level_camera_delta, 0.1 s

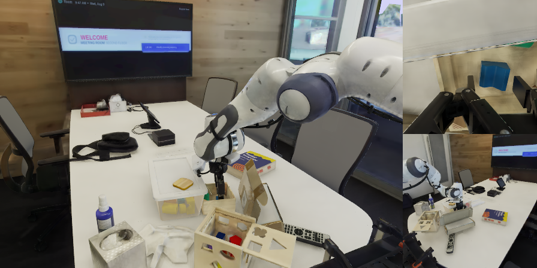R 87 599 905, 9 100 -3, -6 4 100, 52. Camera 643, 1 34 94, 100 -2 0

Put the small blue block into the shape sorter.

R500497500495503496501
